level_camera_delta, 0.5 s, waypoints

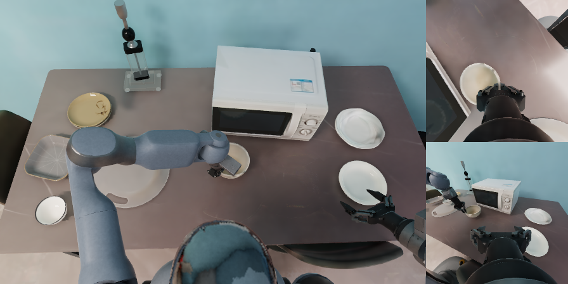R 467 867 290, -33 60 73, 92 4 39, 103. L 51 1061 445, 11 99 13, -62 16 -77, 9. Camera 1121, 2 87 48, 100 -2 0

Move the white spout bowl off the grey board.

L499504502500500500491
